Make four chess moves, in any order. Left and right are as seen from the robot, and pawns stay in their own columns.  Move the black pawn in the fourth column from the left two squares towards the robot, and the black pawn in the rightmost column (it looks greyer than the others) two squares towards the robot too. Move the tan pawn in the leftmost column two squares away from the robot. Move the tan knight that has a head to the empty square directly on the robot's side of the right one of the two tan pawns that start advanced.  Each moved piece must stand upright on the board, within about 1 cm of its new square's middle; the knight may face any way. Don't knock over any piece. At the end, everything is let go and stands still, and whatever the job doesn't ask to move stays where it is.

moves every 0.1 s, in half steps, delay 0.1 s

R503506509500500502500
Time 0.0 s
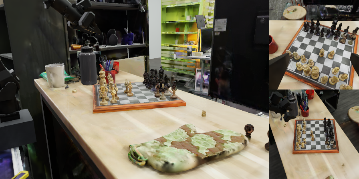C517 R456509489566563540553498415087

R511522532496496510500
R520546562491492517500
R521570589488490522500
R516592606483490528500
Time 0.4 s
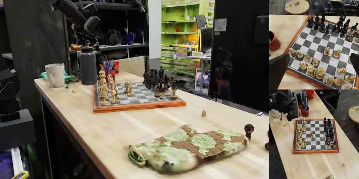C517 R459516497559570540557499418087

R507604613481488527500
R497610609479488525500
R489604596480490521500
R485588575485492516500
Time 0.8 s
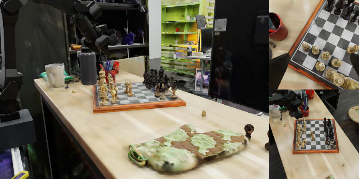C517 R459537519542585533563499422087

R488554545490496508500
R495522517
R501500504
R502496500
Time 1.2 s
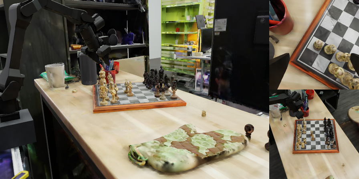C517 R457548527536589528565498424087

hold
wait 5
R504508503500500500468
R507520505500500500468
R509526506500500500460
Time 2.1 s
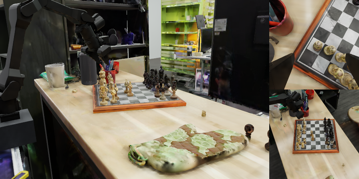C517 R457548527536589528565498424062

R510526504500500500471
R509524506500500502486
R509526506
R511526506
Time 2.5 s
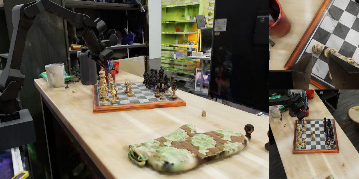C517 R459553528536589528565498424022

R509524506
R506516503
R506514503
R507516505
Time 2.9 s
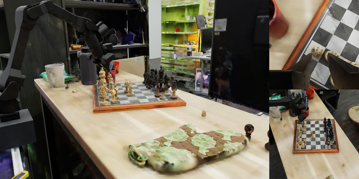C517 R461557529536589528564498424022

R507516505
R505514505
R505514505
R504512503
